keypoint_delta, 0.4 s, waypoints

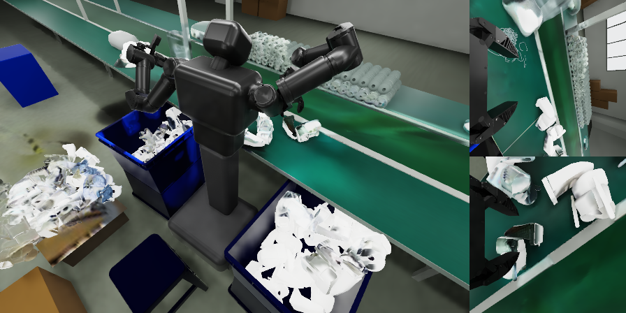R 308 726 986, 15 99 5, 97 -16 17, 82. L -369 632 1356, 73 57 38, 47 0 -89, 94. Camera 847, 0 73 68, 100 0 0

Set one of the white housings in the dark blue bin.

R499562500502502495510496498
